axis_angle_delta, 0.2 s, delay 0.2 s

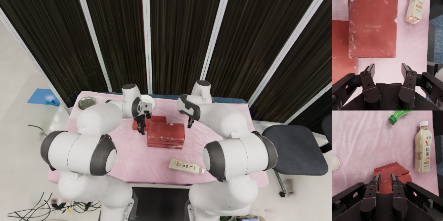R 445 -141 201, -18 7 -98, -95 24 19, 23. L 387 147 190, -21 -19 -96, -97 -7 23, 56. Camera -157 -11 1204, 57 2 -82, 8 -100 3

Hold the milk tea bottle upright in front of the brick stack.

right position: 1.7 0.9 3.2; rotation: -0.20 -0.22 -0.96 12.0; gripper: 4.3
left position: -4.3 -4.6 0.8; rotation: 0.70 -0.70 -0.12 6.5; gripper: 6.7
